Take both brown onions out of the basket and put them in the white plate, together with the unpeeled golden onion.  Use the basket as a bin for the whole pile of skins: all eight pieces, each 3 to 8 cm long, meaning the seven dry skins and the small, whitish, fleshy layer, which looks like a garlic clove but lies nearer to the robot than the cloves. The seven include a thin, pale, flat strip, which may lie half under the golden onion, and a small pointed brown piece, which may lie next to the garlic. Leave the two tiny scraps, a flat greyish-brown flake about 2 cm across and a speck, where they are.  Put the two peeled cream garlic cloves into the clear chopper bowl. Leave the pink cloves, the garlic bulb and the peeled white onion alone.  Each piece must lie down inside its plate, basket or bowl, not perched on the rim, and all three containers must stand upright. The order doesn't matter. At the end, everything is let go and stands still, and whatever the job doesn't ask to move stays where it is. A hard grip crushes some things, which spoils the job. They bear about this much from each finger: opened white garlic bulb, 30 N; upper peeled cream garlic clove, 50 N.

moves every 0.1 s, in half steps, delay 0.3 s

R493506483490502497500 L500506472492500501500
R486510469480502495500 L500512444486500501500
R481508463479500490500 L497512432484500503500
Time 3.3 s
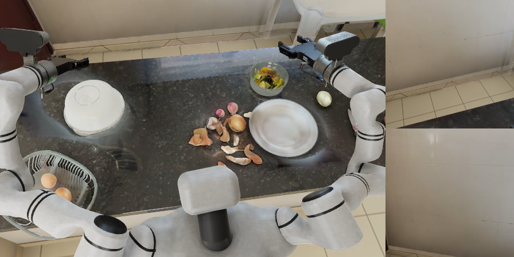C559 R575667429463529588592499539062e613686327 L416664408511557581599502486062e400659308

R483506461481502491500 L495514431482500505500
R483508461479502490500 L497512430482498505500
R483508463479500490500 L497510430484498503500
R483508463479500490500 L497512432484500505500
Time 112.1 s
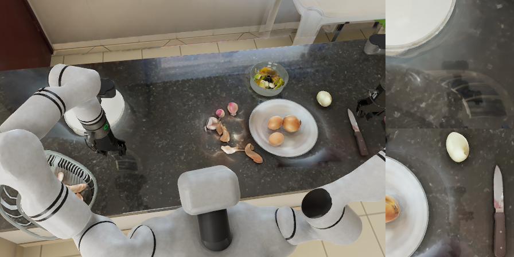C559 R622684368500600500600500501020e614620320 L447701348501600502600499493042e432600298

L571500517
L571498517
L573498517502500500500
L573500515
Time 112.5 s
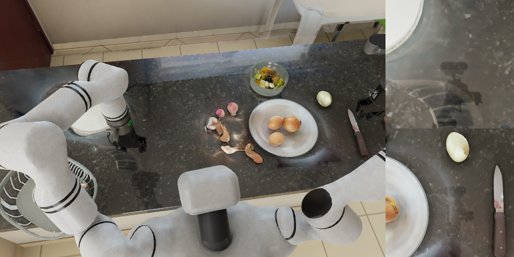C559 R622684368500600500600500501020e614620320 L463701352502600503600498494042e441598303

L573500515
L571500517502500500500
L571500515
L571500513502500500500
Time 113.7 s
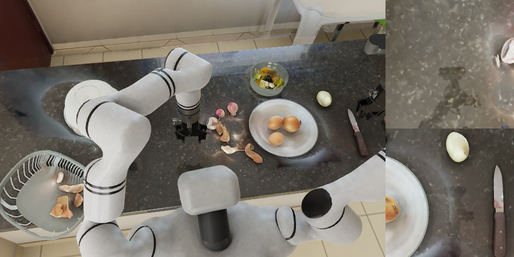C559 R622684368500600500600500501020e614620320 L505700361503600507600497498042e470604314

L538502505
L542500507500498500500
L548502507
L528502504
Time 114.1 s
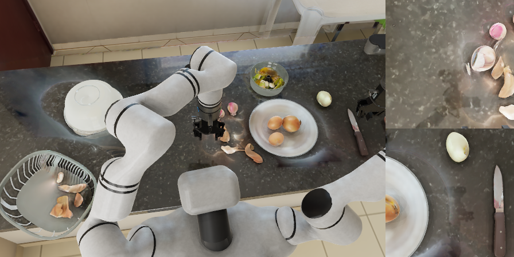C559 R622684368500600500600500501020e614620320 L513700363502600508600498498042e478608316

L522502502
L522500504
L524502502
L520502501
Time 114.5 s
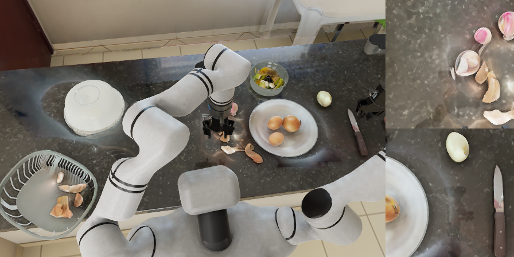C559 R622684368500600500600500501020e614620320 L519700364503600508600498499042e483612317

L518500501
L518500501
L518502501
L518502501
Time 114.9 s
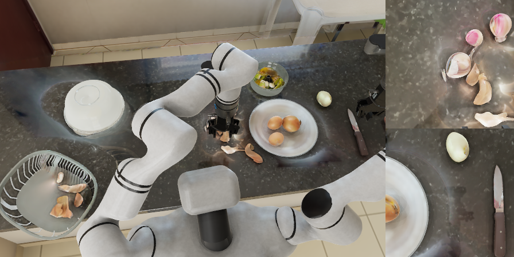C559 R622684368500600500600500501020e614620320 L523700365503600508600497499042e486615318

L510500501
L504500498
hold
hold
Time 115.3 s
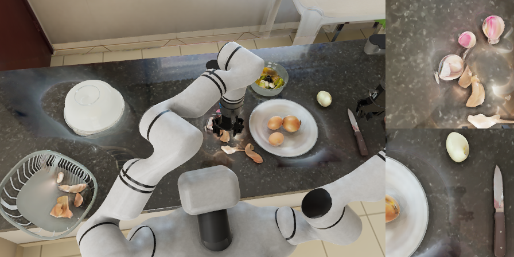C559 R622684368500600500600500501020e614620320 L526700365503600508600498499042e488617319

L503514518502498498500
L505526536
L503542540
L500552532502500500500
L499560518e501524516
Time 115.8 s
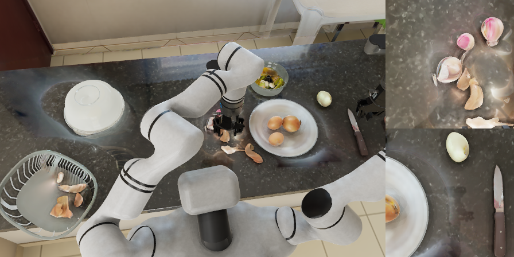C559 R622684368500600500600500501020e614620320 L527703370504600509600496500042e489620321

L497560510498500502500
L500552502
L502544502
L502530502
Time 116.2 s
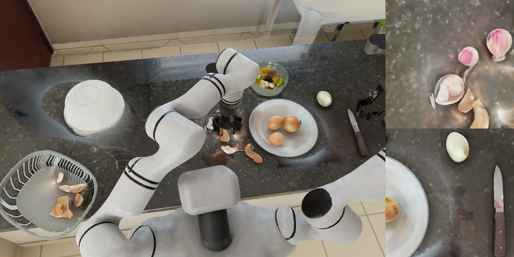C559 R622684368500600500600500501020e614620320 L527714373503600509600497500042e490626325

L500524502
L498516504
L498512502
L498506502500500500486
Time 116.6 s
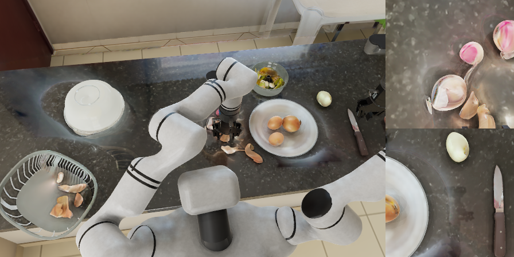C559 R622684368500600500600500501020e614620320 L527720373503600508600497499042e490629326

L498504502500500500486
L498502502500500500490
L498502502
L498502502500500500470
